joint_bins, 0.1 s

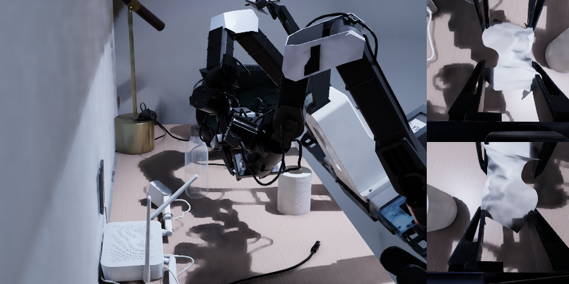R joints 51 109 -76 10 10 -55, 270 49 115, -9 68 -73, 99 15 2, 43. L joints -26 89 -34 -18 -28 59, 264 104 120, 8 -76 -65, -99 -10 0, 45. Camera 596 1406 632, -18 -93 -31, -98 19 0

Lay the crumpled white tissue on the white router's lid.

128 128 128 128 128 128 181 128 128 128 128 128 128 0
